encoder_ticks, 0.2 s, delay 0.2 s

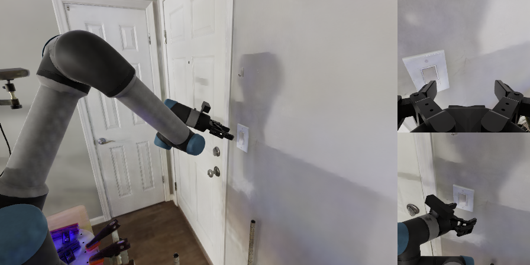R joints -171 -59 105 -193 -129 22, 700 91 236, 74 -52 -43, -57 -82 0, 85. Camera 127 -458 531, 56 75 -34, 80 -60 -2
103,1381,3245,-150,583,2304,85

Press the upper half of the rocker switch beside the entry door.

done
